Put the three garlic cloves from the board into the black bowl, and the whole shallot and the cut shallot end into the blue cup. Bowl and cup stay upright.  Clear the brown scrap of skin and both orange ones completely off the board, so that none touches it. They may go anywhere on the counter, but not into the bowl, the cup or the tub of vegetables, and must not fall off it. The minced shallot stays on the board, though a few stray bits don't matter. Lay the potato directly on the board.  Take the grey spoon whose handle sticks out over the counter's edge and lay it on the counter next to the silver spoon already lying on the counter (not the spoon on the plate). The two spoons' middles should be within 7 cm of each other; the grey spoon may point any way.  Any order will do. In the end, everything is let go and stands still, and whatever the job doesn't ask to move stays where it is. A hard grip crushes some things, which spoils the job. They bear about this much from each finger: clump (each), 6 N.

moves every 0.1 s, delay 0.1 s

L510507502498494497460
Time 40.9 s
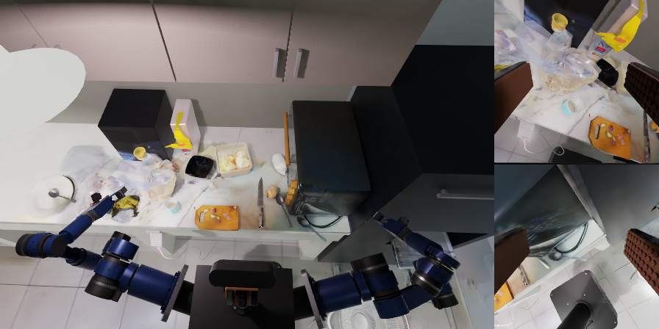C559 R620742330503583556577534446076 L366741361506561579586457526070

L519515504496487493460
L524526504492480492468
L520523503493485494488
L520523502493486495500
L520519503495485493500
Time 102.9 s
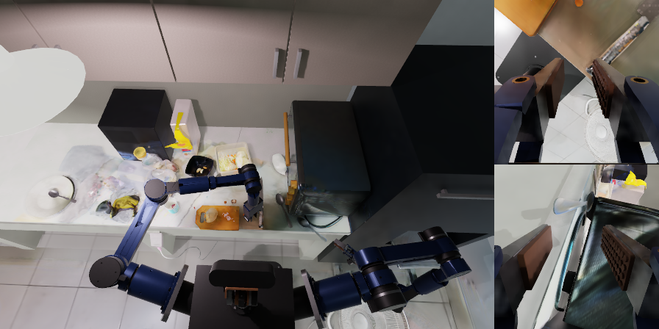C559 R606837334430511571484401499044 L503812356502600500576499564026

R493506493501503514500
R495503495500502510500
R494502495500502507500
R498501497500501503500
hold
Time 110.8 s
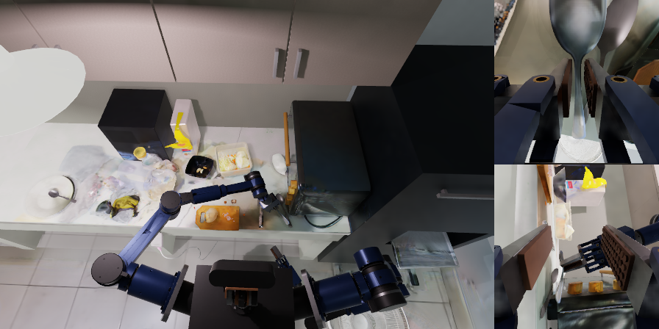C559 R526826325446488583507401490044 L534829376530594518579465551011

hold
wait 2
L498504501498506498506
L497507503496512497500
L496511503497506499500
L497513502
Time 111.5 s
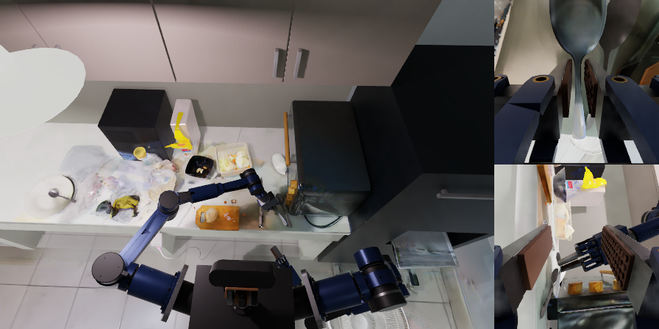C559 R526826325446488583507401490044 L533832378534593512583465543011

L499511500
L500510499
L500506499500500500514
L500501500500500500509
L500500500500500500506
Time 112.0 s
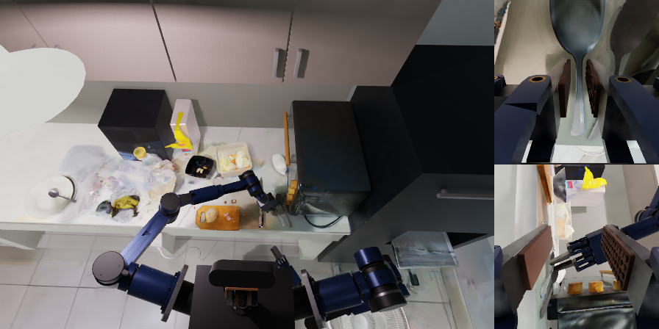C559 R526826325446488583507401490044 L533836377534593512583465544020

hold
hold
hold
L498490499
L497480499
L497476500
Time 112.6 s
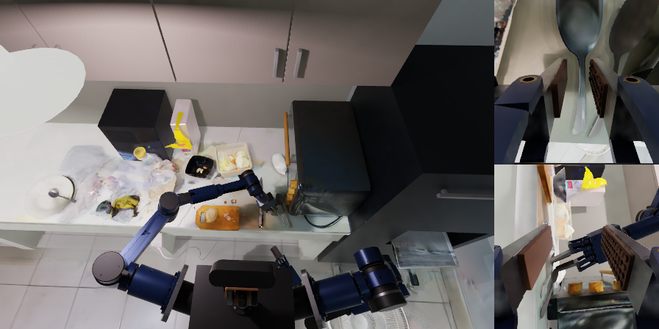C559 R526826325446488583507401490044 L532831377534593512583465543020

L498477500
L494468498
L490459494
L486466491500501500537
L482475491500500500537
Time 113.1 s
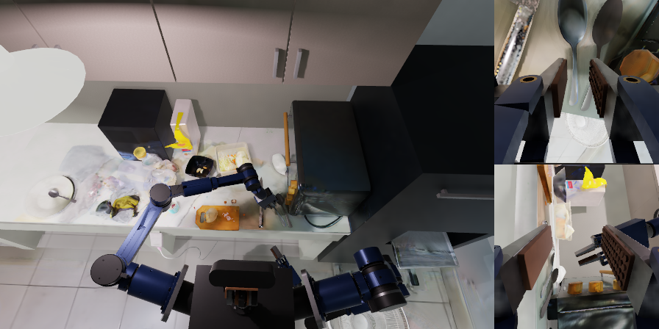C559 R526826325446488583507401490044 L526814374534593512583465543041

L484484492500500500526
L488491492501500500508
L491495495
L493496497
L497498498
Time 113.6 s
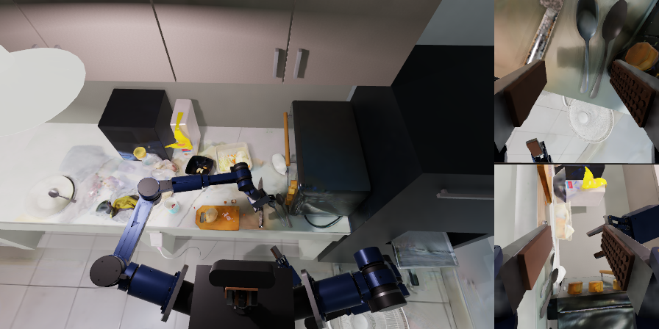C559 R526826325446488583507401490044 L521810370533593512583465543056

hold
hold
hold
hold
hold
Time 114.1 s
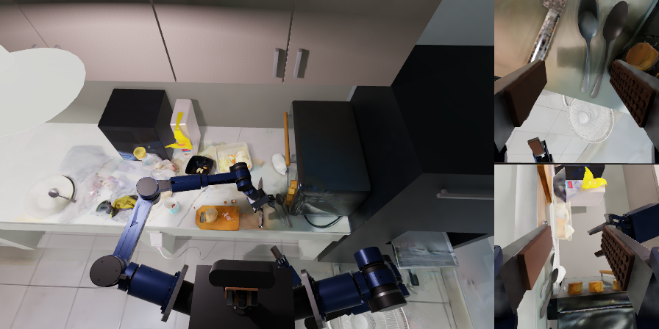C559 R526826325446488583507401490044 L521810370534593512583465543056

hold
hold
hold
hold
hold
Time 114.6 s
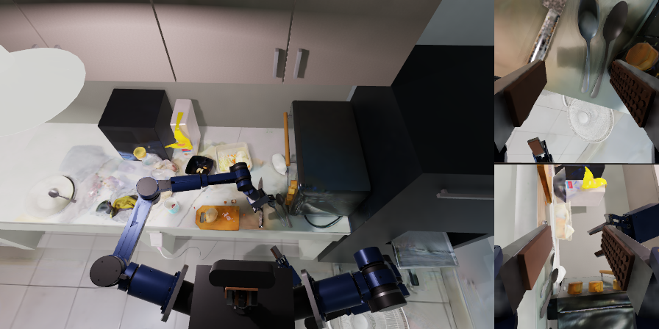C559 R526826325446488583507401490044 L521810370533593512583465543056

hold
hold
hold
hold
hold
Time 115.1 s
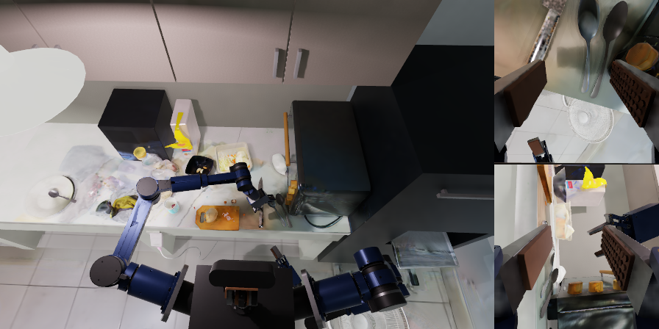C559 R526826325446488583507401490044 L521810370533593512583465543056

done
